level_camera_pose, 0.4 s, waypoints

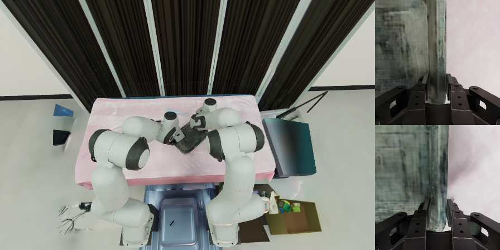R 130 1148 669, -1 100 -1, 74 1 68, 21. L -99 1146 569, -1 100 0, -75 -1 -66, 22. Camera 1213, 0 85 53, 100 0 0
R533787417499600499574501568021 L475786392499600500425499434022

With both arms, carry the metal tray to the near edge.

R521784375499600500597501523000 L459784381500600500402500479000
